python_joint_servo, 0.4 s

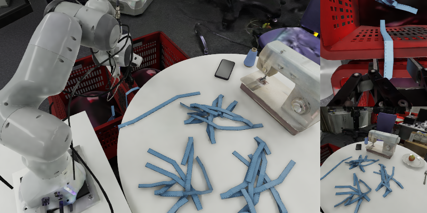R joints 37 57 9 -96 -17 151 57, 438 468 -75, -1 0 -100, 0 100 0, 50. Camera 144 -432 843, 31 55 -77, 87 -49 0
arm.servo_j([0.649, 0.992, 0.159, -1.677, -0.293, 2.636, 0.988])
arm.gripper.move(0.050)

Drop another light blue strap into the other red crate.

arm.servo_j([0.665, 1.070, 0.148, -1.594, -0.293, 2.640, 0.996])
arm.gripper.move(0.051)
